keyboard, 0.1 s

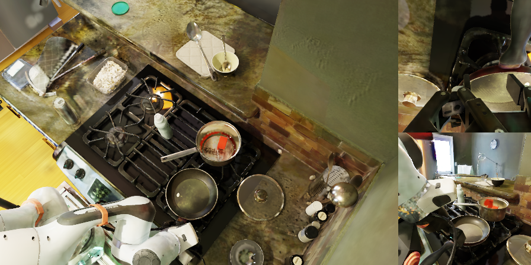R -55 1156 204, 27 88 40, -90 8 42, 50. Camera 1297, -1 89 45, 100 1 0

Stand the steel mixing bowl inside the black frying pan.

> d13 s4 k3 e1 x1
